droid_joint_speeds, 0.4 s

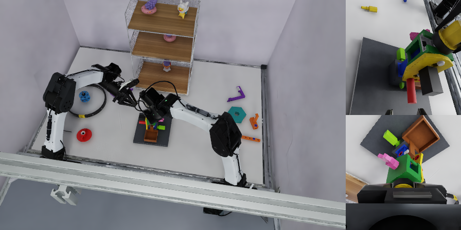R joints 60 110 95 -45 9 11, 258 5 157, 37 35 -86, -72 69 -3, 34. L joints -22 121 90 -53 67 50, 322 106 128, -32 -85 -43, -86 6 51, 21. Camera -390 -180 1202, 53 7 -84, 15 -99 1

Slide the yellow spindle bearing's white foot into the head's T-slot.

[0.03, -0.22, -0.03, -0.29, 0.13, 0.32, 0.49, 0.00, 0.00, 0.00, 0.00, 0.00, 0.00, 0.78]
